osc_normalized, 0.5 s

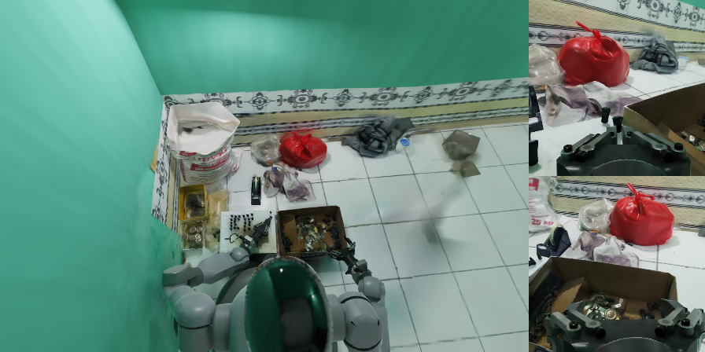R 315 -324 255, 80 24 -55, 29 -96 2, 97. L 476 -18 126, 76 -57 -31, -56 -82 14, 6. Camera 46 35 1534, 44 -2 -90, -4 -100 0

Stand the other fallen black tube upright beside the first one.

[0.000, 0.000, 0.000, 0.000, 0.000, 0.000, -1.00, -0.004, 0.001, -0.002, 0.000, 0.000, 0.000, 0.49]
